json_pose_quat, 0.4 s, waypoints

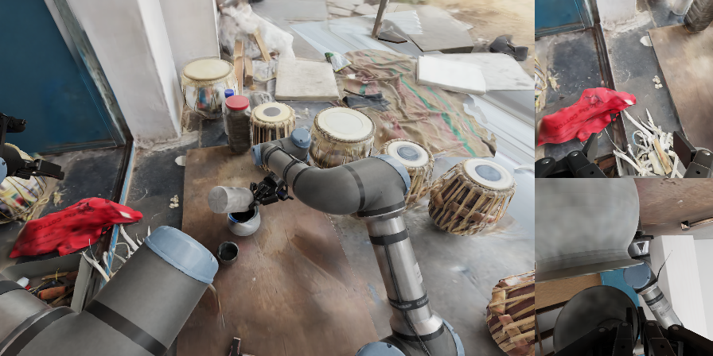R 491 11 172, -78 62 -8, -63 -77 14, 9. L 381 528 420, 49 -2 -87, -2 -100 2, 87. Camera -106 -54 938, 69 1 -72, 2 -100 1
{"right": {"position": [0.491, 0.011, 0.172], "rotation": [0.177, -0.674, 0.292, 0.656], "gripper": 0.009}, "left": {"position": [0.381, 0.528, 0.420], "rotation": [0.011, 0.968, -0.005, 0.251], "gripper": 0.087}}

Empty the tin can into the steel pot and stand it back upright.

{"right": {"position": [0.482, -0.007, 0.178], "rotation": [0.196, -0.744, 0.219, 0.599], "gripper": 0.000}}
